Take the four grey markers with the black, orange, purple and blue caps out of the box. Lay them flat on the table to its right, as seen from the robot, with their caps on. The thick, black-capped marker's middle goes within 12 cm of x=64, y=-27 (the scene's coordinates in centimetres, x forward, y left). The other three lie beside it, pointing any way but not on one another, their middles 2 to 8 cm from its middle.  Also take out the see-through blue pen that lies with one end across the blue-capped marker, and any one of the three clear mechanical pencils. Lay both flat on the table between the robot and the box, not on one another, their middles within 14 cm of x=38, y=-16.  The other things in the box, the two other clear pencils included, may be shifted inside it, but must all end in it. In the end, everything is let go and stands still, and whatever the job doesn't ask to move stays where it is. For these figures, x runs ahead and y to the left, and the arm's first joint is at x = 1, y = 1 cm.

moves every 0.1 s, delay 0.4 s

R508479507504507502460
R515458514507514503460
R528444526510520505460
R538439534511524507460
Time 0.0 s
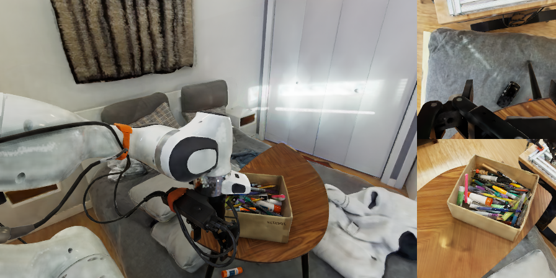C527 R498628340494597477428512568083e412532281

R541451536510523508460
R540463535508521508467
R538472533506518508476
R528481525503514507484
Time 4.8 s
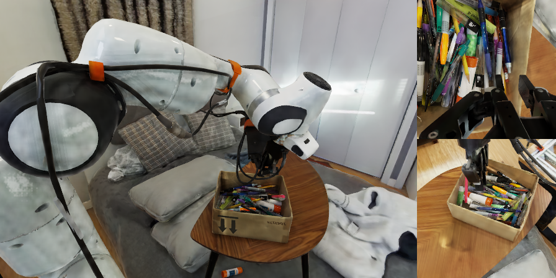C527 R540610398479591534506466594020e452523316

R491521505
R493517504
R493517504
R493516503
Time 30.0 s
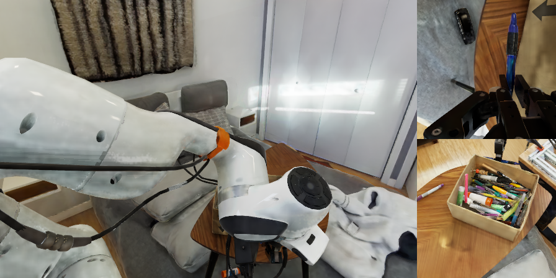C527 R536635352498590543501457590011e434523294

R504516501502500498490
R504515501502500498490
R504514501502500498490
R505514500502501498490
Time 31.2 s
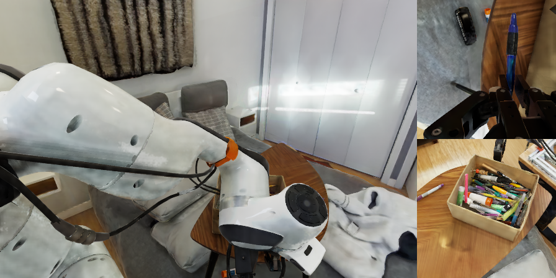C527 R536643353498590544501456590011e440523297

R502505499
R501503500
hold
hold
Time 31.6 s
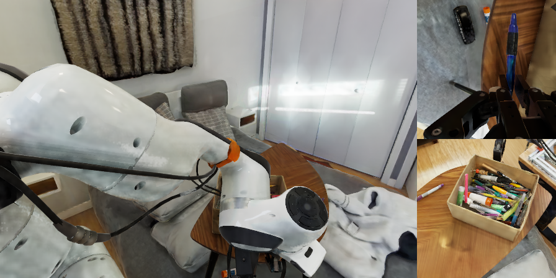C527 R537644353499589545500455589011e440523297

hold
hold
hold
hold
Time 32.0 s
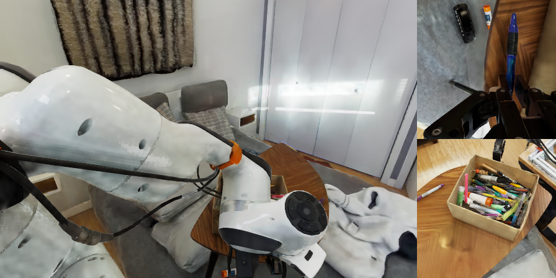C527 R537645353500589545500455589011e441522297

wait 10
R500498500500500500514
R500498500500500500509
R500498500500500500509
hold
hold
hold
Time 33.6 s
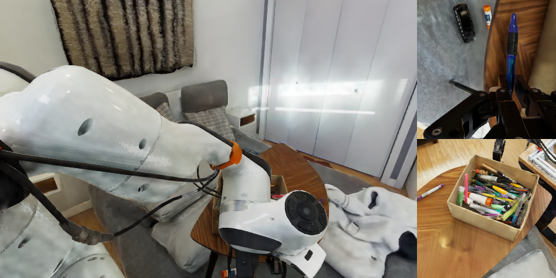C527 R537645353500589545500455589014e441522297

hold
hold
hold
hold
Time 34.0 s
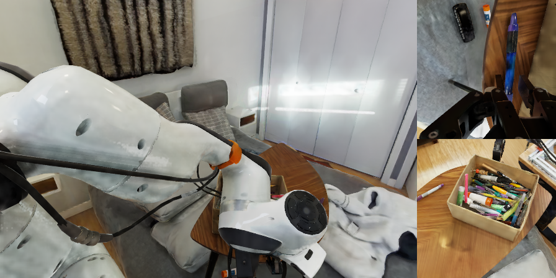C527 R538644353500589546500454589019e441523297

hold
R499483491499496501500
R498465482498492502500
R498451481496485503500
R497443483495480504500
R495444495494477505500
R494448504493475505500
R493457517492473505500
R493463527492472505500
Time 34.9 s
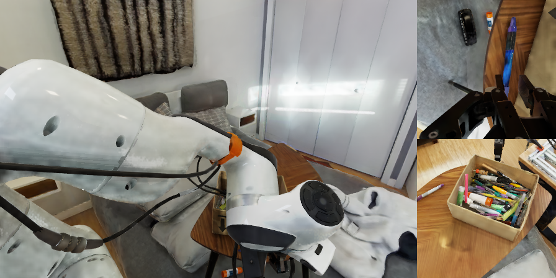C527 R537636349493590544492456589019e438523295

R493473536492472506500
R495482540491472506500
R500492531492478504500
R500498532492478504500
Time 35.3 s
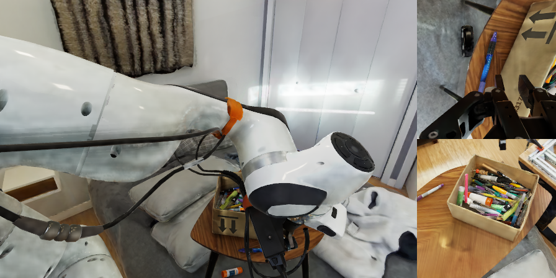C527 R533619350480591537473459587019e436523294

R498499535492477505500
R499500528493481504500
R499501533493479504500
R497503537493477504500
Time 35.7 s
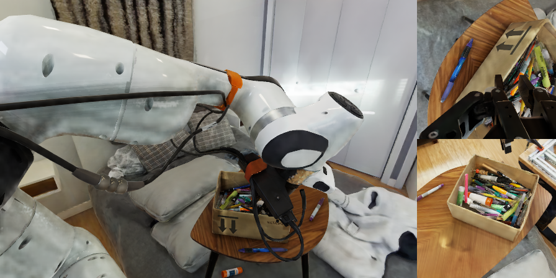C527 R529611361468591526455461581019e442522299

R499504531494481503500
R497508535493479503500
R495510538493477504500
R497509531494481504500
